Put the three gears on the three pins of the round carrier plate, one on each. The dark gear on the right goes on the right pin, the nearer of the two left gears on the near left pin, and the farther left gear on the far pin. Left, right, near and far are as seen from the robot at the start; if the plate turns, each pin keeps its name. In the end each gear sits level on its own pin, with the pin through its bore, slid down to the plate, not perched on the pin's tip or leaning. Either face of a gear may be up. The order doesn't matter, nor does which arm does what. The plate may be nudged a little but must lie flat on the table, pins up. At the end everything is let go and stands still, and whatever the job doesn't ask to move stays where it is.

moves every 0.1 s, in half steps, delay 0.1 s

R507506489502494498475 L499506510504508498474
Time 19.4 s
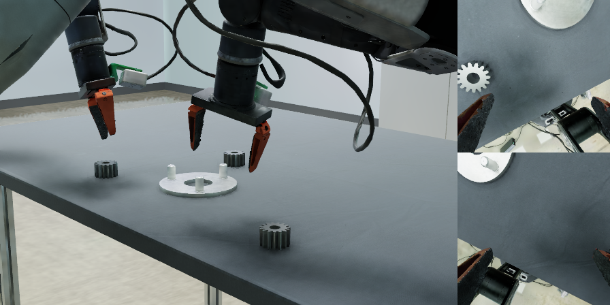C514 R496569504487597521586522453091 L446571552525595479533472410091

R517514479504486496475 L498510522508514493475
R533528456513466489487 L493520541513530487487
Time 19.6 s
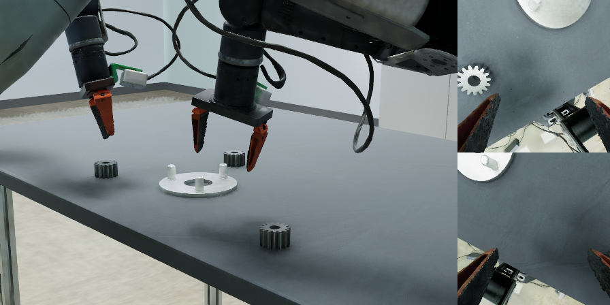C514 R498570503487597522589521459068 L446572553526594479526473407068

R546536439521450482500 L488530555521546480500
R553544422521446478500 L482534561525548478500
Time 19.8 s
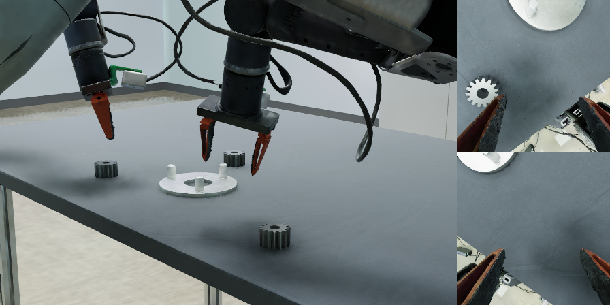C514 R502573500488595529597517482067 L446574557530593480504478403067

R552544420521442478500 L480532558525548480500
R551542422517452481500 L478532558523544482500
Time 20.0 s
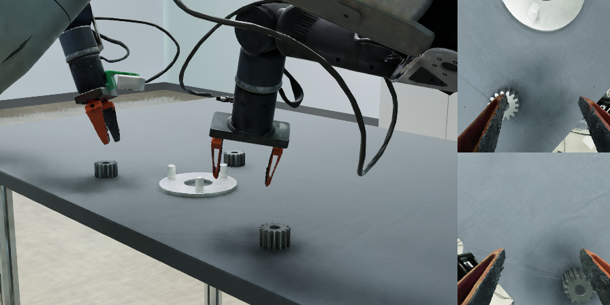C514 R505577494487592536599510509067 L446577562535592481482487402067

R555542426513462483500 L480532558521542484500
R542532443505478490500 L481526547513524491500
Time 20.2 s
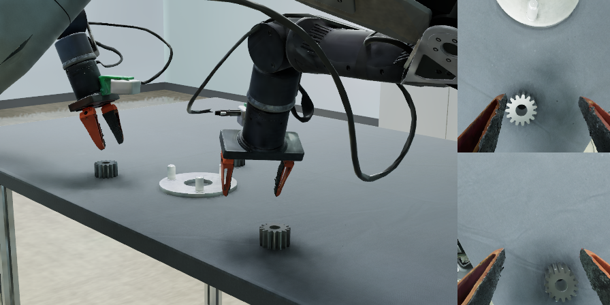C514 R509580490487591540597504522067 L445579565537591481468494405067

R531522458500494494500 L485518537508508495500
R515510481 L491508521506504498500
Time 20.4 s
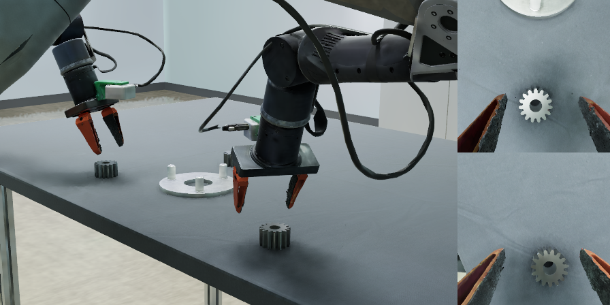C514 R513583484488591540596500529067 L444582569539590482460499408067

R507504491 L495502512
R506502496 L499500508
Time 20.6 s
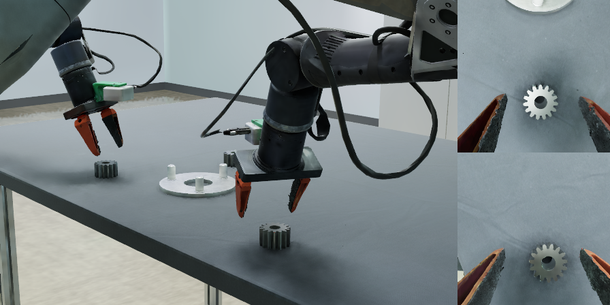C514 R513583483488591540596500529067 L443582570539590482460499408067

R504502498 L498500506
R504502498 L498500506
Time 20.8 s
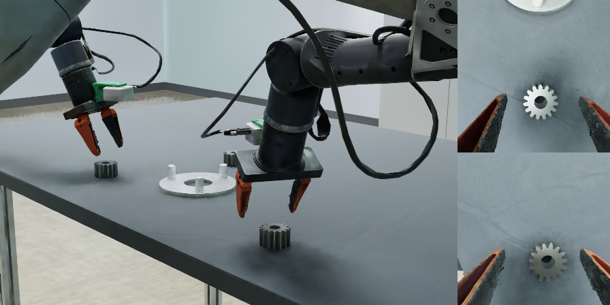C514 R513583483488591540596500529067 L443582570539590482460499408067

L498500506
L498500504
hold
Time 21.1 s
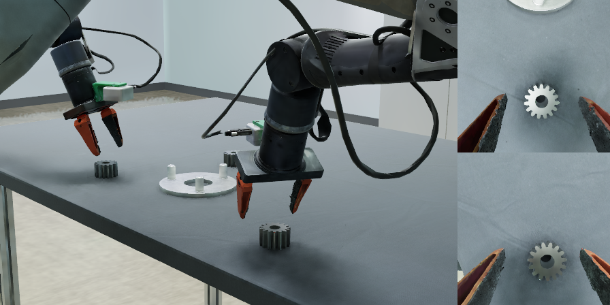C514 R513583483488591540596500529067 L443582570539590483460500408067

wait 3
R506506498 L500510500
R512512493 L500522500
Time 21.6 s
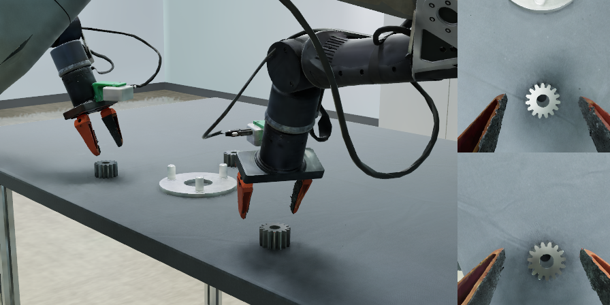C514 R514584483488591540596500529067 L443582571539590483460500408067

R511530491 L498540498
R507544491 L498550494
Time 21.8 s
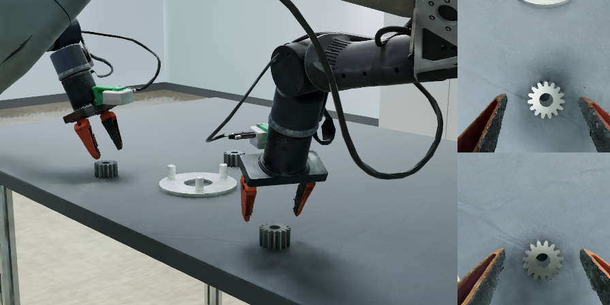C514 R516586482488591541596499529067 L443586572540591484461501408067

R500538496 L497542492
R492524501 L499530490
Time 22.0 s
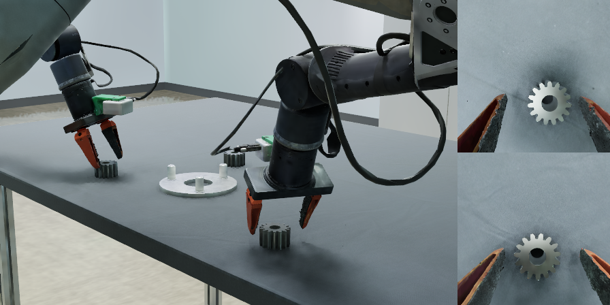C514 R517590481489591540596499528067 L442590572539591484461501408067

R490510505 L502514494
R494504502 L502506494
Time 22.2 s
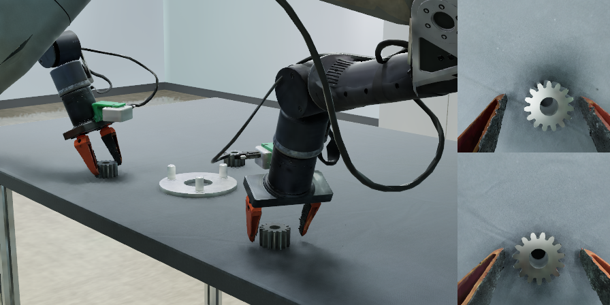C514 R516591481489591540596499528067 L442591571539591484461501408067

R494502502
R496502502
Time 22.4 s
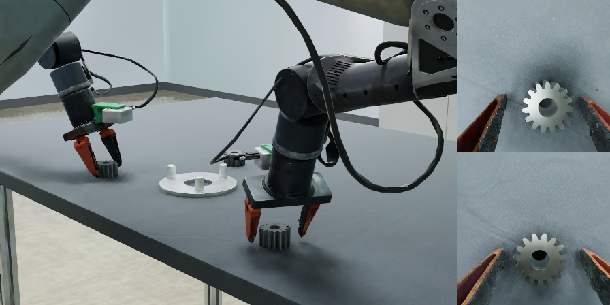C514 R516591481489591540596500528067 L442592571539591484461500408067

R496502502
R496500502
R496500502
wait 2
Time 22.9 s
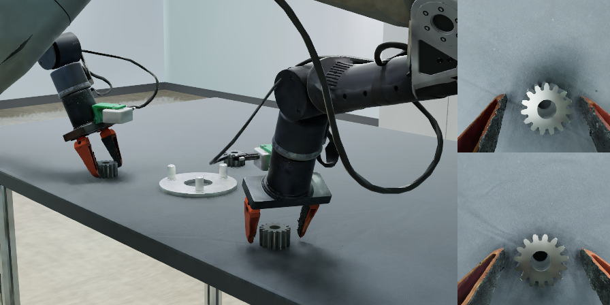C514 R516592481488591540596500529067 L442592571539591483461500408067

hold
hold
R498500500500500500460 L500500500500500500460
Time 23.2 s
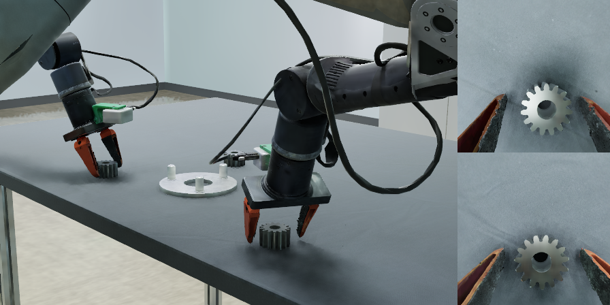C514 R516592481488591540596500529067 L442592571539591483461500408067

R500500500500500500460 L500500500500500500460
R500500500500500500460 L500500500500500500460
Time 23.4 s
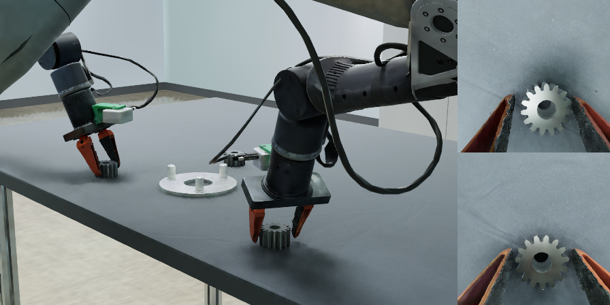C514 R516592481488591540596500529047 L442592571539591483461500408047

R500500500500500500460 L500500502500500500460
R500500500500500500460 L500500502500500500460
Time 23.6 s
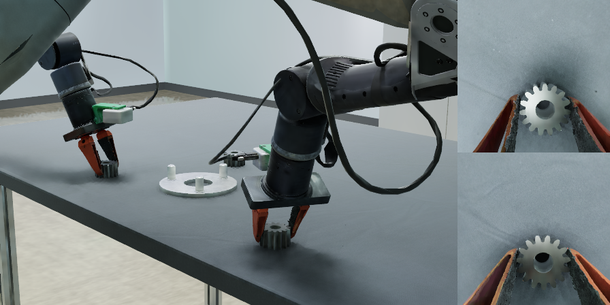C514 R516592481488591540596500529042 L442592571539591483461500408042

R500500500500500500460 L500500500500500500460
R500488500 L500488502
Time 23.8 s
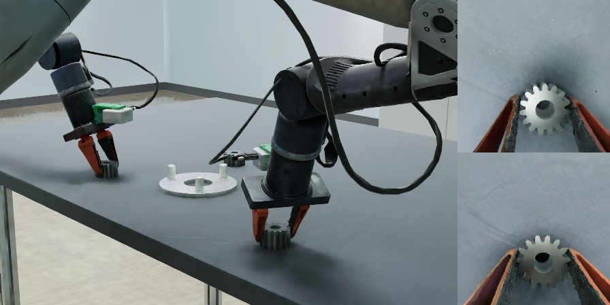C514 R516592481488591540596500529042 L442592571539591483461500408042

R500476500 L500476500
R499448508 L506450498
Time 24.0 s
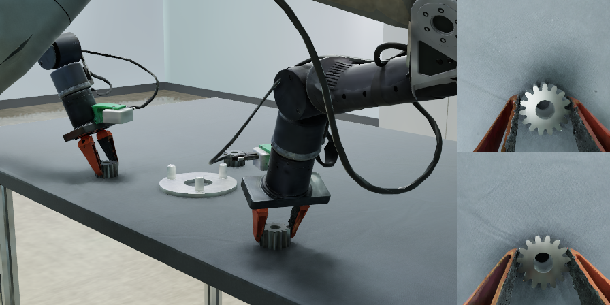C514 R515591481488591540596500529042 L442592571539591483461500408042

R497426514 L514426495
R485434543504498498490 L545432485500504496490
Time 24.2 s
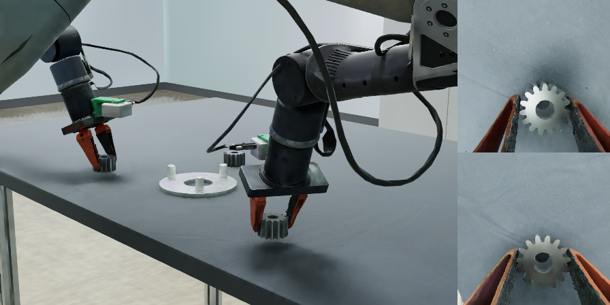C514 R515586482487591539596501529042 L442587570537591483461499408042

R473450566 L568446475502508496490
R454464591506492500490 L601460457502512494490
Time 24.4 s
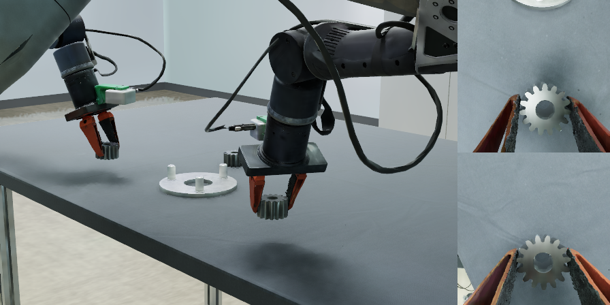C514 R514580486490592538596499527042 L446581569536592484461499408042

R441470604506488502490 L620466439500516494490
R447478594506488502490 L616474440498516494490
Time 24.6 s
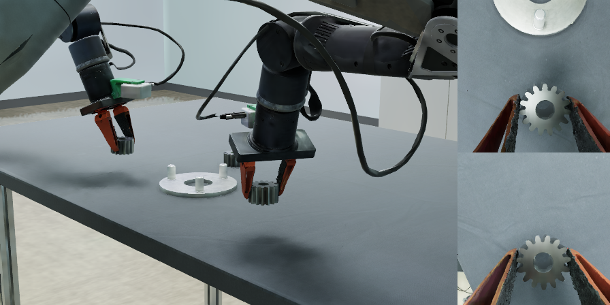C514 R510578495489592538596500528042 L456579565536592482458499409042

R456480579506490502490 L604478446500512494490
R472486552504494502490 L574496463500508496490
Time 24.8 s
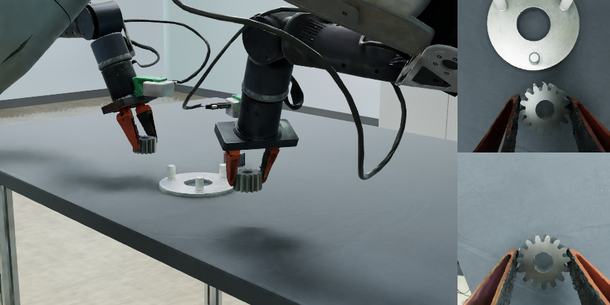C514 R504576502487591539595500532042 L466578560536591481455499411042

R484490535 L552514472500506496490
R493494519 L525520484
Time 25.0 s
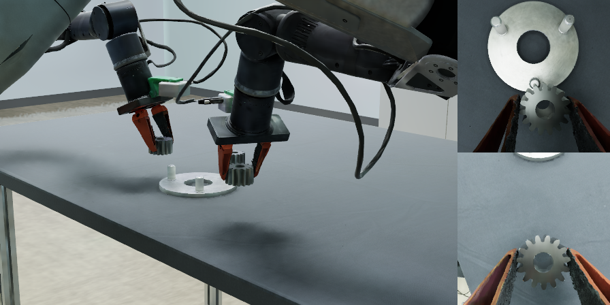C514 R503576505486591539595500533042 L470578558536591481454499411042

R499496508 L509520489
R502498504 L501510492
